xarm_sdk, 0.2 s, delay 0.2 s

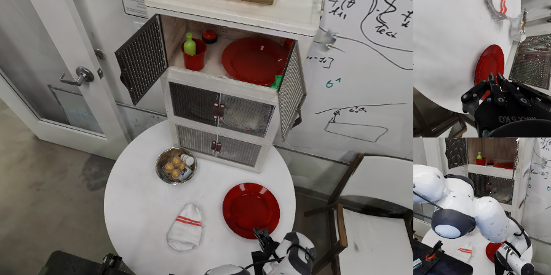R 478 -365 89, 59 49 -64, 54 35 77, 14. Camera 162 -232 1224, 52 14 -84, 27 -96 0
arm.set_servo_cartesian([478.3, -364.8, 88.6, 129.9, -3.4, 127.2])
arm.set_gripper_position(135)

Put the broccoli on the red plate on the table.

arm.set_servo_cartesian([553.6, -301.9, 181.9, 158.4, -0.2, 136.1])
arm.set_gripper_position(388)
